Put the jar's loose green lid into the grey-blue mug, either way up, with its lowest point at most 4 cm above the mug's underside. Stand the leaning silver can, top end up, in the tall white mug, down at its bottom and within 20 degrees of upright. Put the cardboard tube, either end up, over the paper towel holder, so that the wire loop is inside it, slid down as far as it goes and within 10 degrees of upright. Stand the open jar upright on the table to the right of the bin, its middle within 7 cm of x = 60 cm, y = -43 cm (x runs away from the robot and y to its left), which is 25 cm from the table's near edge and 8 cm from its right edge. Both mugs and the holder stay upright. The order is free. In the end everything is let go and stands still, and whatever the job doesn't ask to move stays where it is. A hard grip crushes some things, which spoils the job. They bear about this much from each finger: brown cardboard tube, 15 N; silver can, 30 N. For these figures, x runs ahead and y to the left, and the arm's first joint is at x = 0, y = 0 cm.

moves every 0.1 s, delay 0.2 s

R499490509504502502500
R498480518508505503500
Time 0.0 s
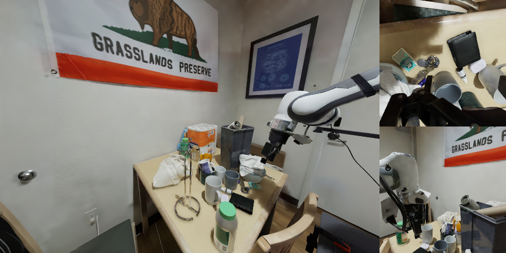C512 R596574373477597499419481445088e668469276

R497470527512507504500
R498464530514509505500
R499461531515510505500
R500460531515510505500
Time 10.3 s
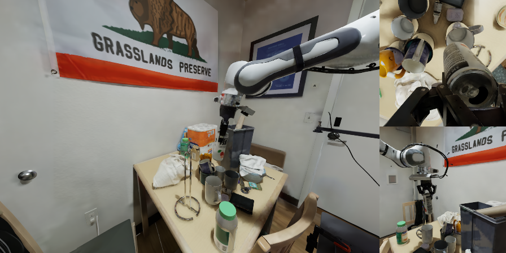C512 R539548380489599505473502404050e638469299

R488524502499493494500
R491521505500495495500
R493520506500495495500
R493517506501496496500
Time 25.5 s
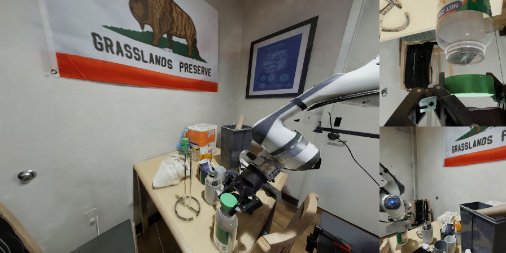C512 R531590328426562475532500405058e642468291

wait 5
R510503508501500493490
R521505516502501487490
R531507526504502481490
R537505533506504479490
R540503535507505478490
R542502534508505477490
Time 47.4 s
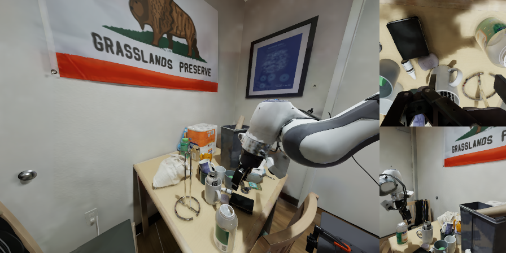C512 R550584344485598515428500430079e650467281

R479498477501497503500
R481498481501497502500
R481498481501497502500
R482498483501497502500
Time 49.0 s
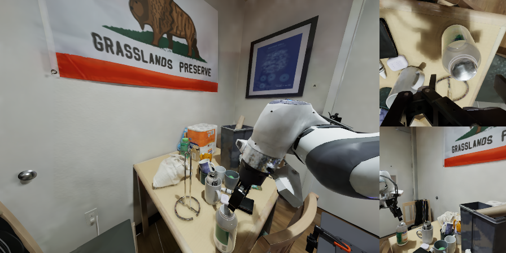C512 R540584327482597517433500425079e650467279

R488499499
R489499499
R491499500
R494500501
R497500502
R500500502
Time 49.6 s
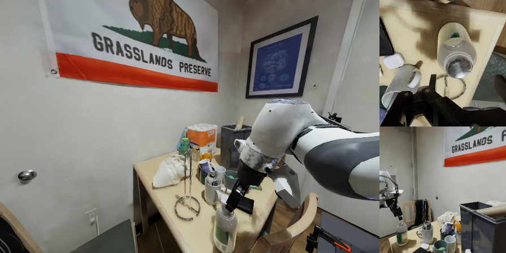C512 R538584327481597516434499425079e648467279

R501500502
R502499501
R502499501
hold
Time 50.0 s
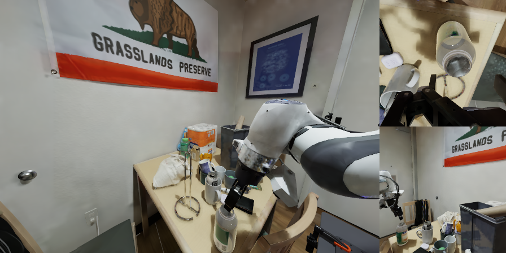C512 R537584327481597516434499425079e648467280

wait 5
R500510502
R499522504
R497532505
R496540504
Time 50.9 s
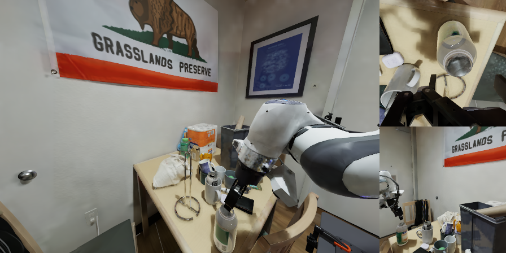C512 R537585328481597516434500425079e647467281

R495538503
R494534502
R494526501
R495519500
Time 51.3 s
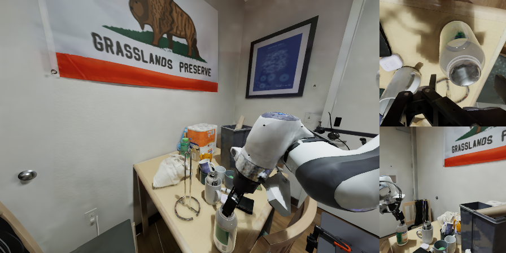C512 R537593329481597517434501425079e642467285

R495514500
R495511500
R496507500
R496505499
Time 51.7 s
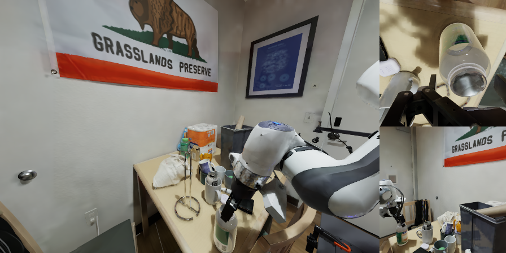C512 R536599330481597517434500425079e638468290

R496504499
R496504499
R496504499
R496503500
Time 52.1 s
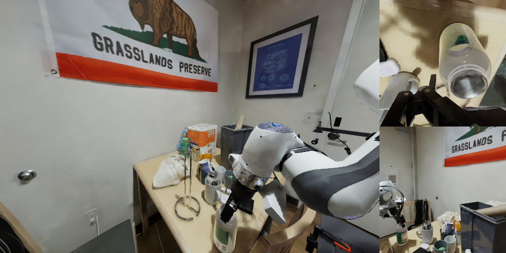C512 R536599330481597517434500425079e637468290

R497503500500500501462
R498502500500500500462
R500501500500500500465
R501499500500500500475
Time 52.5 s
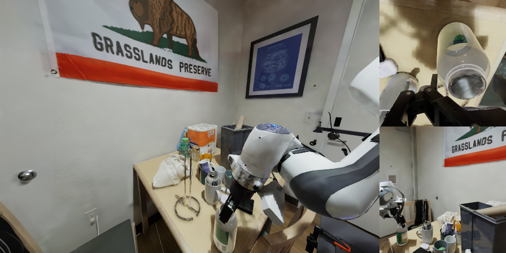C512 R535600330480597516434499425071e637468291

R501499500500500500484
R503501499500500500487
R504487498500500500488
R505472497500500500488
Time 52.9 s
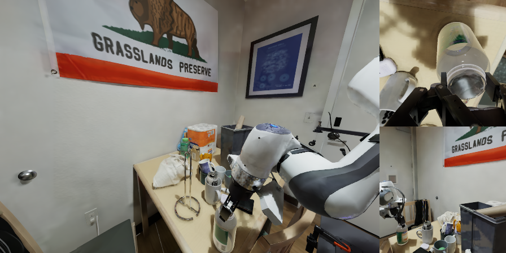C512 R534600330480597516434499425053e636469291

R506462496
R508455494
R508463494501498498490
R508475495501498498490
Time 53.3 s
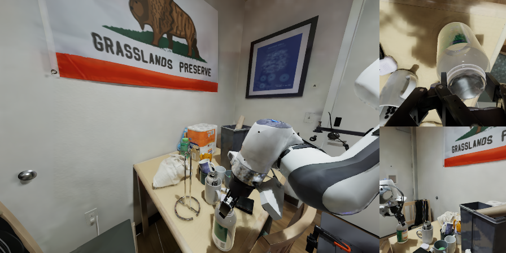C512 R534594330479596516432497426053e639468288

R508486496500498498490
R508493497499498498490
R508496497499497497490
R508496497499497497490
